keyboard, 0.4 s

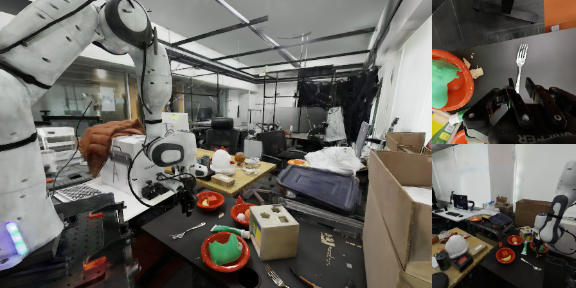R -126 427 664, -2 100 -2, -70 -1 71, 29. Camera 548, 0 20 98, 100 0 0

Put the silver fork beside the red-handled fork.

> a6 f4 w9 e3 x1
